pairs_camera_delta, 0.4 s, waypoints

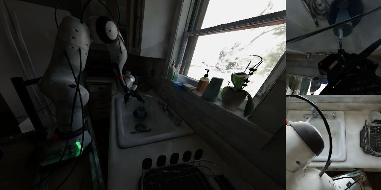R 6 68 936, 68 64 35, -13 -37 92, 13. Camera 498, 11 -90 -42

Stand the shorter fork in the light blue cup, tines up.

position x=-6 y=+48 z=+30 rotation rx=+0.6 ry=+0.9 rz=-1.9 grip=-13
